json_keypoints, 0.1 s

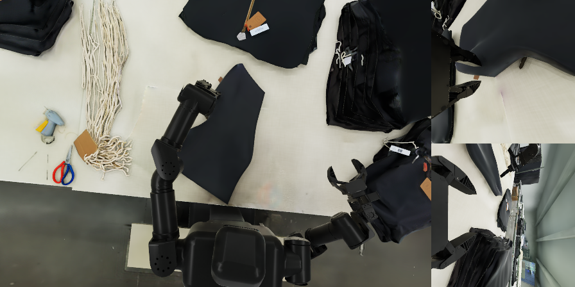R 367 -441 200, 90 36 -26, 38 -92 2, 94. L 653 113 68, 29 -27 -92, 51 86 -9, 41. Camera 371 90 1232, 3 0 -100, 7 -100 1
{"right": {"points": [259.8, -484.2, 231.5, 345.5, -387.8, 199.2, 389.0, -493.6, 201.6]}, "left": {"points": [617.7, 144.8, 178.1, 668.5, 138.8, 65.4, 637.6, 86.6, 70.7]}}

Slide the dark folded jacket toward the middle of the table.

{"left": {"points": [618.6, 145.1, 173.6, 668.3, 138.3, 60.5, 637.9, 87.0, 66.1]}}
